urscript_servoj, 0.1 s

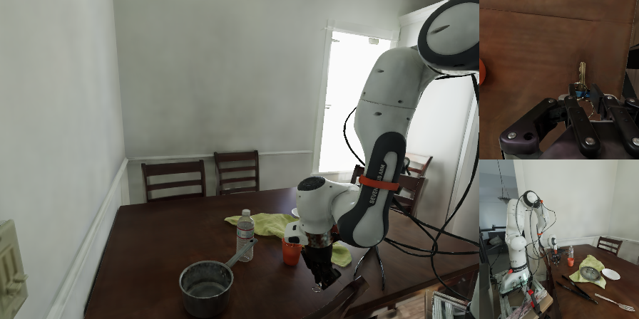R joints -1 11 -9 -157 -42 161 -34, 350 -76 49, -8 -26 -96, -91 40 -4, 21. Camera 167 573 556, 61 -77 -21, -78 -63 3
servoj([-0.0129, 0.1836, -0.1519, -2.7378, -0.7383, 2.8045, -0.5881])
rq_move(192)

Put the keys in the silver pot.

servoj([0.0088, 0.1351, -0.0622, -2.6776, -0.4854, 2.6785, -0.6019])
rq_move(254)
